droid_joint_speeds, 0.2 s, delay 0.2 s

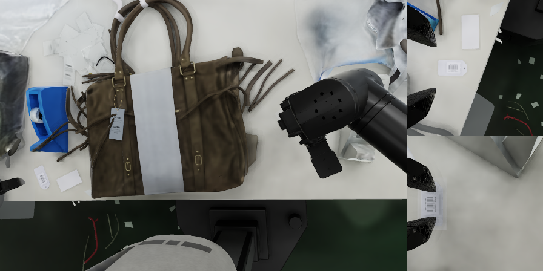R joints -42 -56 66 -102 64 -64 55, 298 -254 21, 0 0 -100, -38 93 0, 42. L joints 68 63 62 -97 -80 -77 -20, 152 589 114, 0 0 -100, -33 94 0, 70. Camera 303 -213 850, -4 25 -97, -8 -97 -25

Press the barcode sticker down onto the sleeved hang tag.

[0.03, -0.02, 0.00, -0.04, 0.07, 0.05, -0.04, 0.84, 0.00, 0.00, 0.00, 0.00, 0.00, 0.00, 0.00, 0.24]
